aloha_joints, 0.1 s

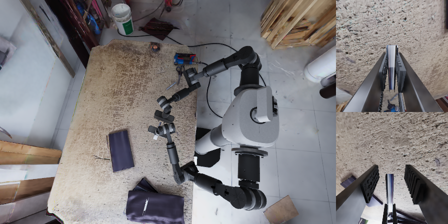R joints -43 99 47 -75 21 105 147, 518 -16 148, 18 5 -98, -97 17 -17, 39. L joints -125 -98 147 -90 -22 104 -143, 540 85 151, 16 -11 -98, 97 -17 18, 12. Camera 419 311 1436, 5 -30 -95, -99 -16 0
[-2.184, -1.714, 2.564, -1.573, -0.379, 1.824, -2.498, 0.15, -0.759, 1.725, 0.815, -1.309, 0.375, 1.832, 2.560, 0.49]

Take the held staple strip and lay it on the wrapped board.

[-2.193, -1.710, 2.554, -1.596, -0.391, 1.848, -2.494, 0.00, -0.753, 1.714, 0.820, -1.340, 0.387, 1.860, 2.564, 0.58]
